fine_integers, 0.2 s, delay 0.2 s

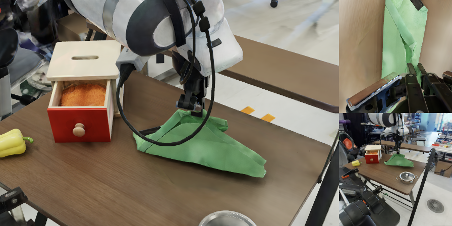R 672 58 123, 22 14 -97, 83 50 26, 9. Camera 210 -402 594, 52 61 -59, 76 -65 0
67164,5822,12330,14747,26123,3500,885

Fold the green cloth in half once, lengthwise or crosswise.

72744,8283,9104,13713,24412,6912,42
